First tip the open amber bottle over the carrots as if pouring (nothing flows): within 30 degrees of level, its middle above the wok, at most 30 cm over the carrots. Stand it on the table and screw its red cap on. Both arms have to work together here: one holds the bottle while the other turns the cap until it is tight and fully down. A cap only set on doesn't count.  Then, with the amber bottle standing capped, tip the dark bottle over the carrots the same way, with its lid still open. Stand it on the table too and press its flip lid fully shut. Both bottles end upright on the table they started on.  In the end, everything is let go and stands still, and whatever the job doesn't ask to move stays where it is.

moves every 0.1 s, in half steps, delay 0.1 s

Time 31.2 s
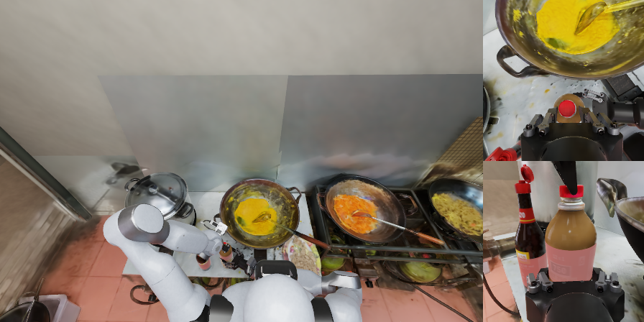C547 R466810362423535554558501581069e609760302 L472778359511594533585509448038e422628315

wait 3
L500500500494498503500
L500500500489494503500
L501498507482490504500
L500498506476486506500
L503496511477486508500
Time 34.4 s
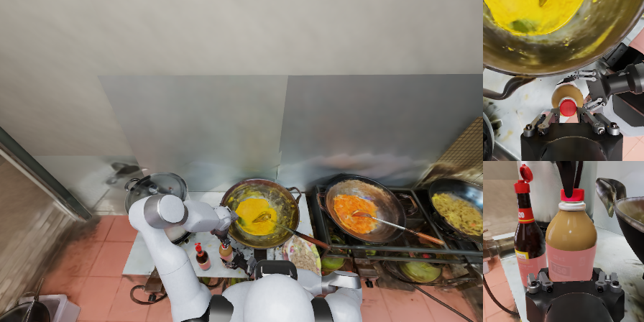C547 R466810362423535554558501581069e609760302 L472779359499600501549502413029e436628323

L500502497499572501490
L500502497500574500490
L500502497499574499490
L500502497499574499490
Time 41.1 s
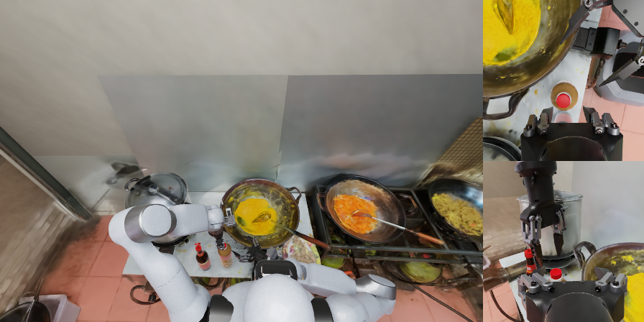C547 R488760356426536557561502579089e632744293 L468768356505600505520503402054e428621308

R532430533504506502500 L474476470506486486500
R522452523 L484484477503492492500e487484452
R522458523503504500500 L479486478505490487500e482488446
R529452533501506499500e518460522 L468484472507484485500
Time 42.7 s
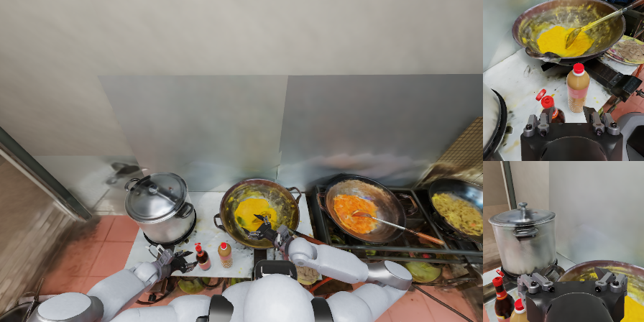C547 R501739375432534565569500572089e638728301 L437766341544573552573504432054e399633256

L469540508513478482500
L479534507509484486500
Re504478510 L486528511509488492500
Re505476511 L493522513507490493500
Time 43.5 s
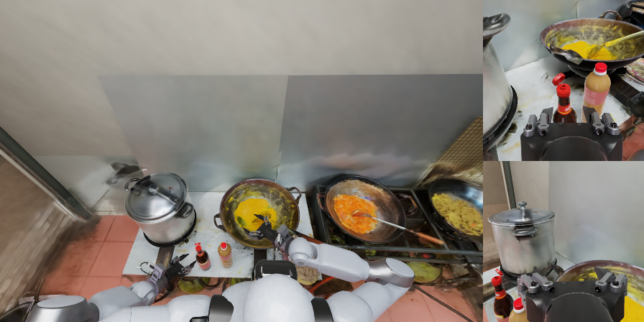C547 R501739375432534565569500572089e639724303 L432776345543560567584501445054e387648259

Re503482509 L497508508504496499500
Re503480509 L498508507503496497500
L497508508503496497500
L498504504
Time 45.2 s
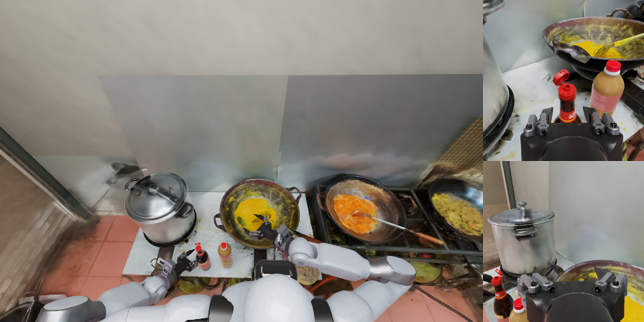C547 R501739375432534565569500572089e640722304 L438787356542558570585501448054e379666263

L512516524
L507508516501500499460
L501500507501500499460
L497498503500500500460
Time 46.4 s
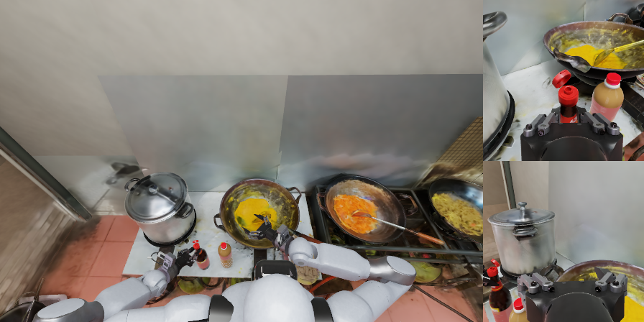C547 R501739375432534565569500572089e640722304 L439777358542559568585500447027e382659258

L524372513506506500490e555414453
L528376512503510500490
L529378513503510500490
L532376519506512500490
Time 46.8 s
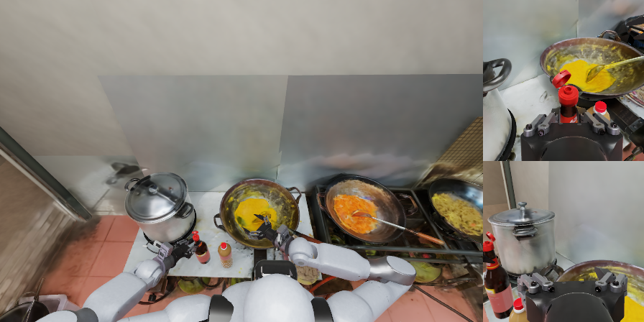C547 R501739375432534565569500572089e640722304 L444750359546559566582499443027e393643247

L536378521507512502490
L543382525506514503490
L546384528504516502490e525482482
L553394535506520500490e507490504
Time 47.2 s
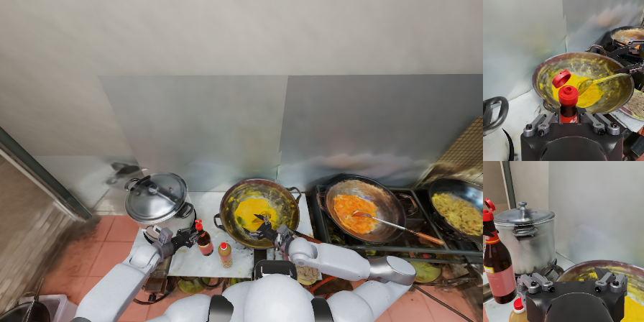C547 R501739375432534565569500572089e640722304 L453729362553559561576499435027e399638240

L553406541506520503490
L553428541504518502490
L554444540504516499490
L554462540503514497490
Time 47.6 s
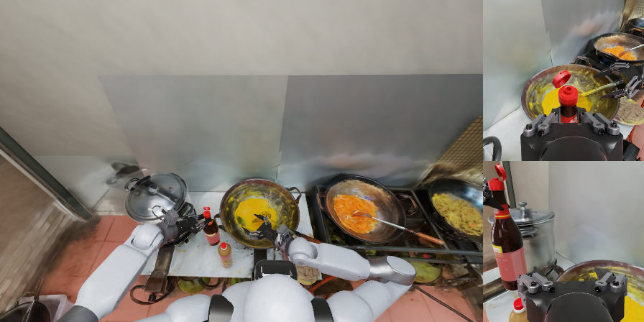C547 R501739375432534565569500572089e640722304 L463715369559559554567501426027e397638246

L558470541503514497490
L558480544503512500490
L560486543503512500490
L561496541503510497490
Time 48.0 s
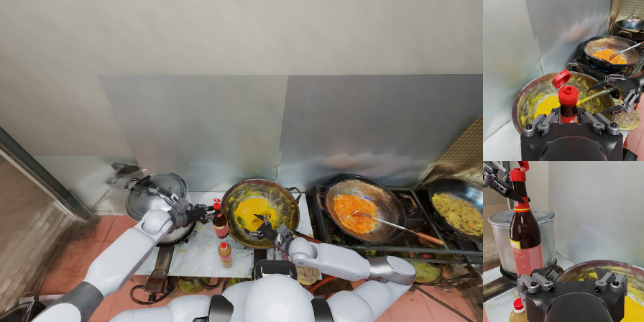C547 R501739375432534565569500572089e640722304 L474713376564559549560501420027e393639260

L563502540503508497490e485512580
L556506535501506499490e494508572
L550504530501506499490
L539504526
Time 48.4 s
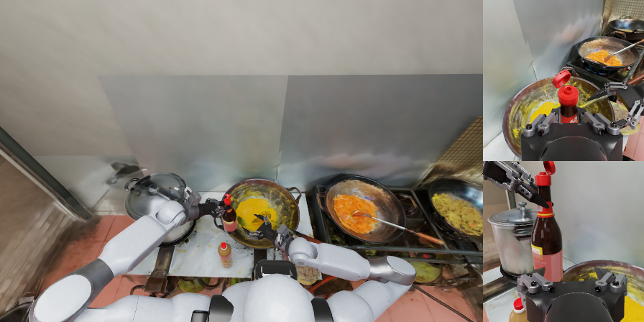C547 R501739375432534565569500572089e640722304 L485716382567559545556500417027e392640273

L522496518
L519496515
L521496516
L522496515
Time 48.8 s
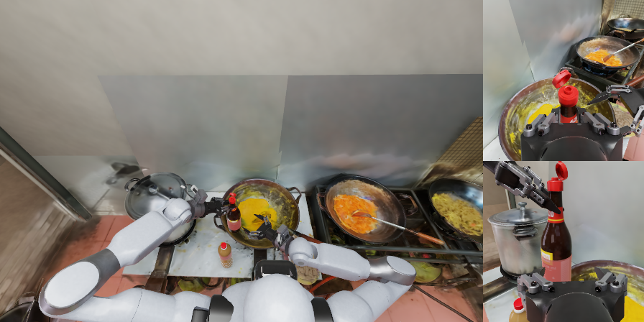C547 R501739375432534565569500572089e640722304 L489718384567559545556500417027e393639279

L517496515
L514494512
L512494513
L514492512
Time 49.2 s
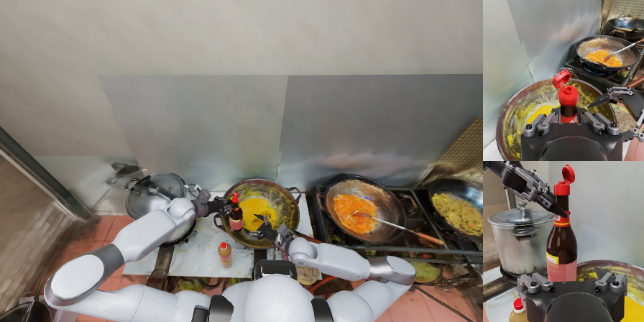C547 R501739375432534565569500572089e640722304 L492719385567559545556500417027e394638282

L514492512
L511492512504502496490
L507490510e496506507
L503488509
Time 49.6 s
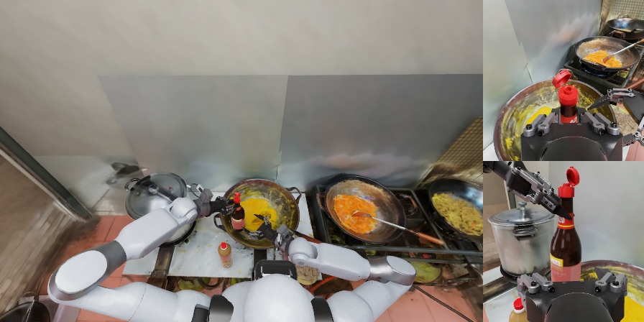C547 R501739375432534565569500572089e640722304 L493720386567559545555500417027e395638284

L504486507
L504488507
L501490507
L500492506
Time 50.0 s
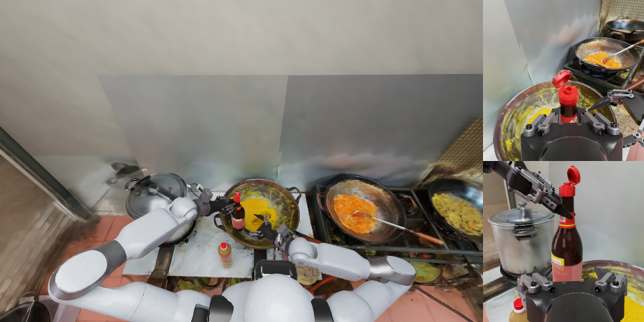C547 R501739375432534565569500572089e640722304 L494719386568558545555501416027e395638285

L501494504
L501496501
hold
hold
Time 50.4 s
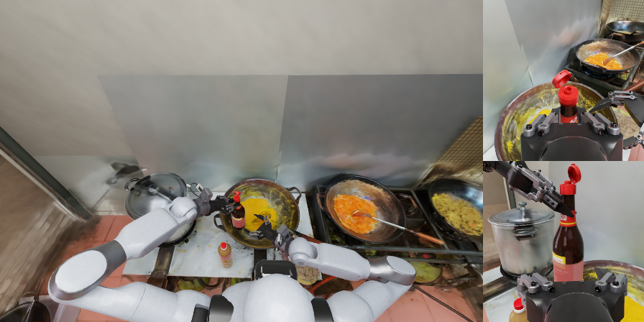C547 R501739375432534565569500572089e638723306 L494719387568558545555501416027e395638285

hold
R480512519499500499500
R459524536
R452530548
R455532548497500497500
R462530544
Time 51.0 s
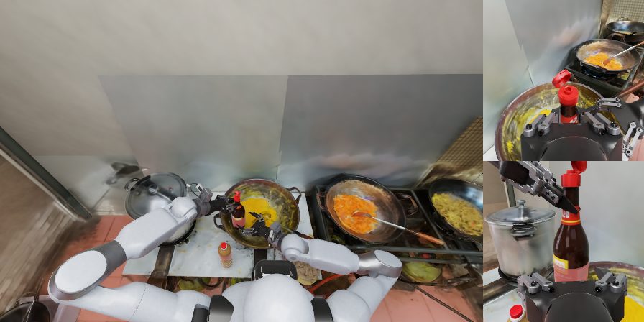C547 R492744382432535564569500573089e632727313 L494718387568557545555501416027e395638285

R467524537
R472520532
R475516526
R487510518499500499460e487492521
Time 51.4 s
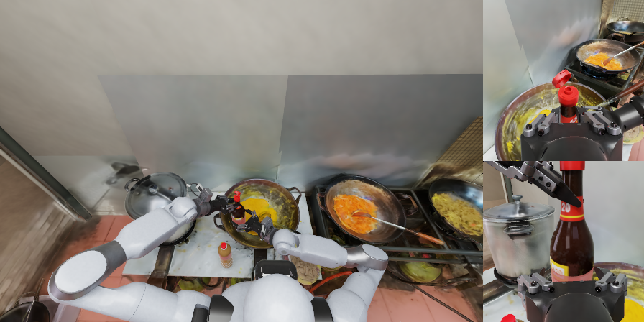C547 R486748388432536564569500572089e626729319 L494718387568557545555501416027e395638285

R496506507499500499460e495488513
R500500503501500499460
R497500500500500500460
R497500500500500500460
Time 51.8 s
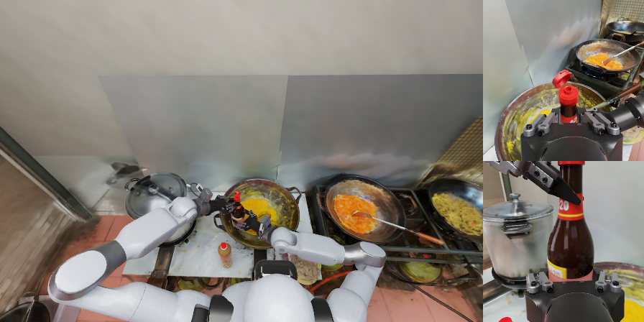C547 R486748389433537564569500572070e625729320 L494718387568557545555501417027e395638285

R499500499500500500460
L500500500500500500529
L500500500500500500529
L500502500499500501525
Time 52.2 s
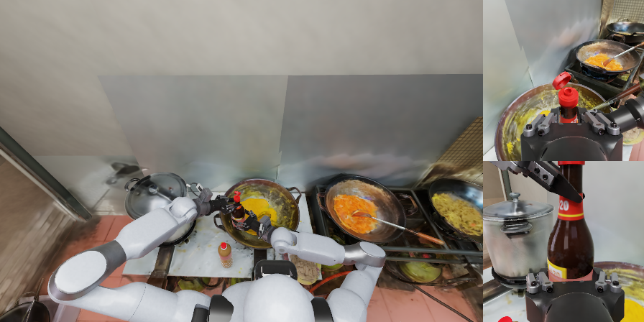C547 R486750388433538564569500572070e625729320 L494717387568557546555501416038e395638284

R497484506 L496512496497500503508
R498484507 L497510497
R500488506 L497508497
R500494503 L500506497
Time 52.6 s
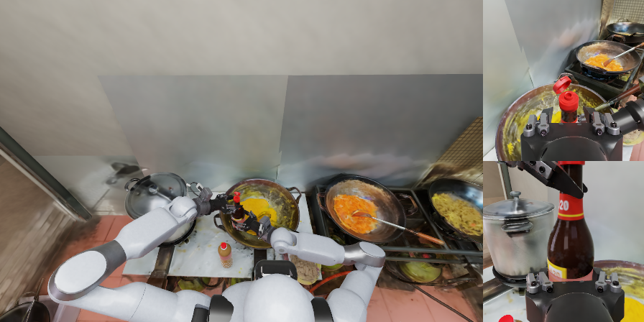C547 R486749389433537564569501572070e624729320 L494717387568557546555501416054e395638284

L499504499
hold
hold
R517496506501504501490 L486490491
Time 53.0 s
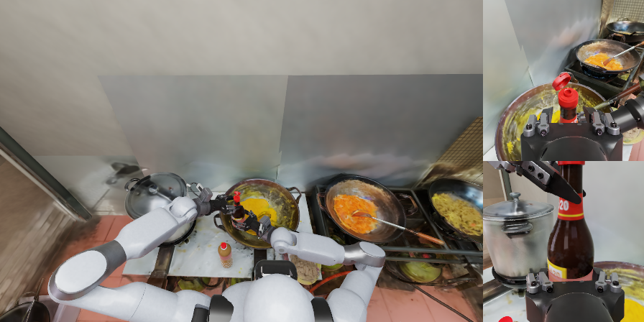C547 R486749389433537564569500572070e625729320 L494718387568557545555501416054e394639283

R532494514501506501490 L472478482
R553496518500510500490 L467468479
R562494519500512503490 L467466479
R565494519500514503490 L467466479
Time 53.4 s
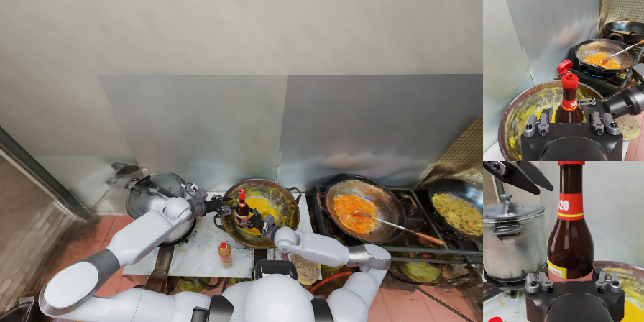C547 R495747393437535569574500568070e629727316 L488714383568558545555501416054e392640276

R566496517499516501490 L467468479
R565496516499516501490 L479480490
R566494514501514501490 L493490498
R567496516501516501490
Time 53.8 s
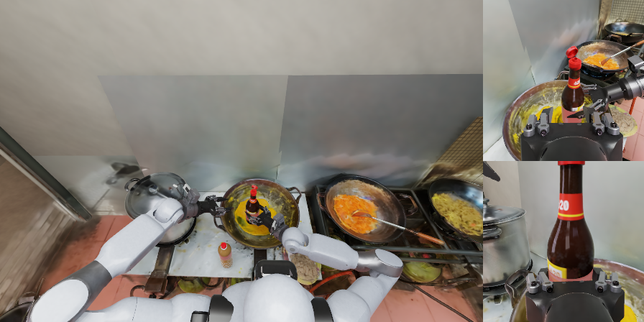C547 R508746397444534576581501559070e635725309 L483710380568558545555501416054e391641269

R567498516499518501490e522504460
R566496514500516503490e519508459
R568496513500516503490
R570496516500520503490
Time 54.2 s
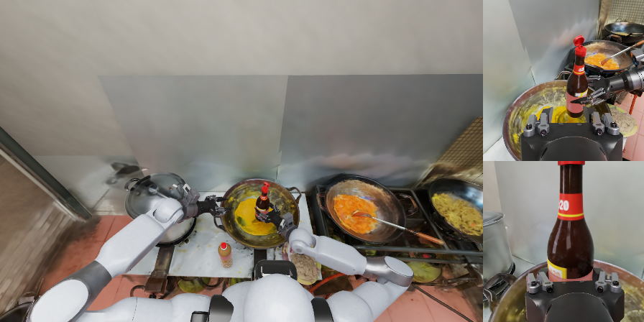C547 R523745401454533582587502549070e640724302 L483710380568558545555501416054e391642269

R566496514500520503490
R565496513501518504490
R568498513501520504490
R569498514501522504490e509508469
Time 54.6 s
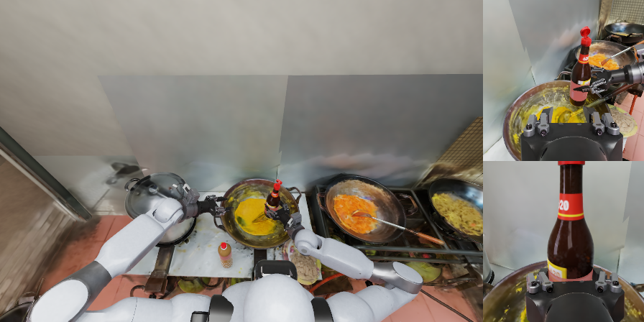C547 R537743405465531589594504535070e643723296 L483709380568558545555501416054e390642269

R566496514500522506490e506512472
R568494513501522507490
R569492514503524509490
R568496513503524509490
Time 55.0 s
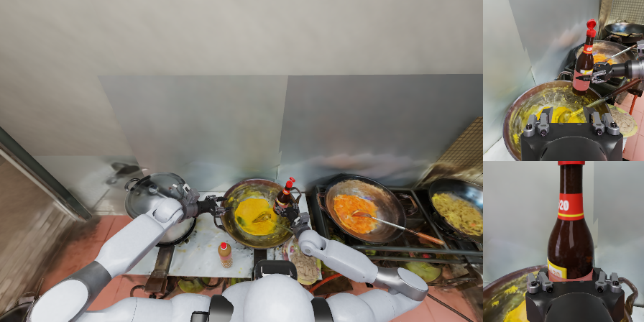C547 R549742408477528593597508521070e644723292 L483709380568557545555501416054e390642269

R566496514503524509490
R570496516503528511490e496518487
R572496517503528511490e493526490
R566496517502528514490
